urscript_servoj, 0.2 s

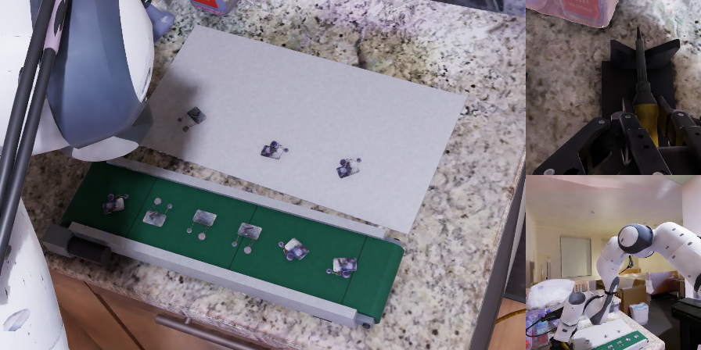R joints 6 41 8 -106 -94 171 -81, 665 216 40, 55 3 -84, 6 -100 0, 25. Camera 9 -204 863, 51 19 -84, 10 -98 -16
servoj([0.1125, 0.7194, 0.1312, -1.8529, -1.6405, 2.9832, -1.4196])
rq_move(184)

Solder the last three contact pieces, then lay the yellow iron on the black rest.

servoj([0.1125, 0.7304, 0.1285, -1.8289, -1.6478, 2.9813, -1.4091])
rq_move(255)
